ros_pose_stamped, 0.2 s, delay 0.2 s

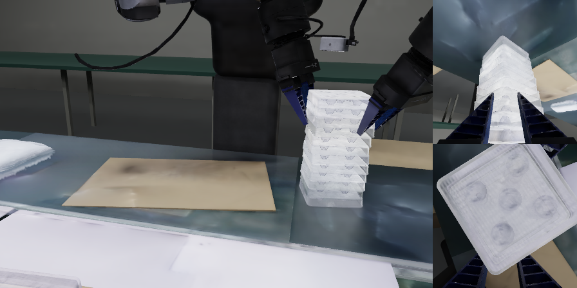R 227 150 150, 15 40 -91, 93 -36 0, 38. L 292 252 152, -30 -38 -88, 78 -63 0, 39. Camera 942 138 318, -92 -23 -31, -24 97 1
right_pose: {position: {x: 0.2274, y: 0.1503, z: 0.1504}, orientation: {x: -0.804, y: -0.554, z: -0.178, w: 0.125}}
right_gripper: {position: 0.0384}
left_pose: {position: {x: 0.2922, y: 0.2517, z: 0.1520}, orientation: {x: 0.874, y: 0.417, z: -0.224, w: 0.108}}
left_gripper: {position: 0.0387}

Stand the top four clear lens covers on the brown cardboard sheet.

right_pose: {position: {x: 0.2297, y: 0.1527, z: 0.1590}, orientation: {x: -0.803, y: -0.554, z: -0.183, w: 0.126}}
right_gripper: {position: 0.0322}
left_pose: {position: {x: 0.2906, y: 0.2494, z: 0.1588}, orientation: {x: 0.874, y: 0.415, z: -0.227, w: 0.111}}
left_gripper: {position: 0.0325}
